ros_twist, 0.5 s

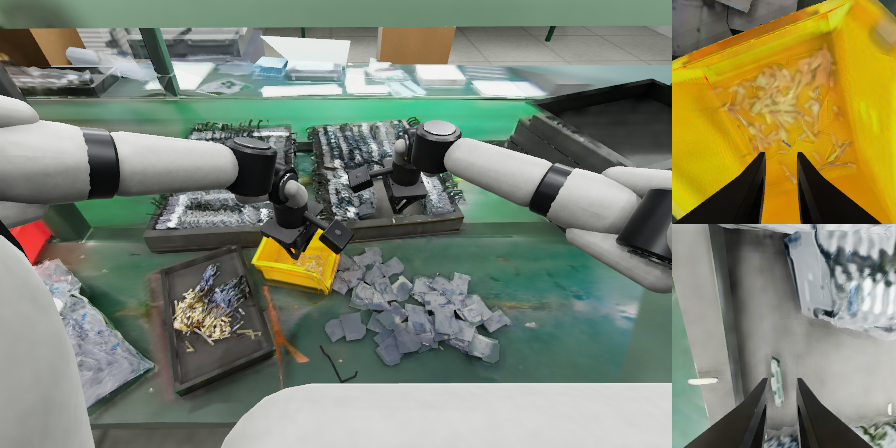R 586 -71 50, 11 2 -99, 99 13 11, 17. L 463 132 50, 0 -1 -100, -85 52 -1, 19. Base. Camera 64 62 535, 70 0 -72, 0 -100 0

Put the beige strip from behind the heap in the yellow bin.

right_twist: {linear: {x: -0.071, y: -0.031, z: 0.057}, angular: {x: -0.06, y: 0.02, z: 0.86}}
right_gripper: {position: 0.018}
left_twist: {linear: {x: -0.161, y: -0.057, z: 0.094}, angular: {x: 0.02, y: 0.02, z: -0.43}}
left_gripper: {position: 0.027}
cmd_vel: {linear: {x: 0.000, y: 0.000}, angular: {z: 0.000}}
